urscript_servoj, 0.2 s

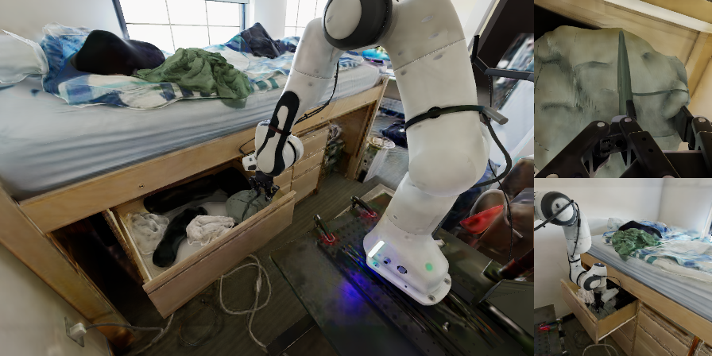R joints 13 36 3 -135 -4 171 -97, 469 143 -455, 2 1 -100, -91 -42 -2, 39. Camera -116 531 171, 66 -46 -59, -54 -84 5
servoj([0.2276, 0.6270, 0.0523, -2.3478, -0.0611, 2.9771, -1.7001])
rq_move(142)

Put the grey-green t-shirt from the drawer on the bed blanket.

servoj([0.2276, 0.6271, 0.0525, -2.3478, -0.0608, 2.9771, -1.7015])
rq_move(131)
